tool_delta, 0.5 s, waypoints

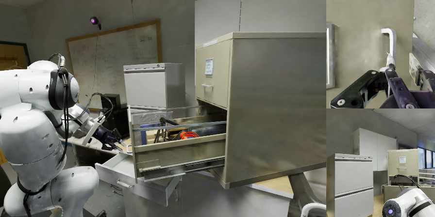R -234 410 793, 80 59 -9, -60 79 -14, 33. Camera 633, -1 24 97, 100 5 0

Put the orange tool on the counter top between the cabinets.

R516462427495509522539
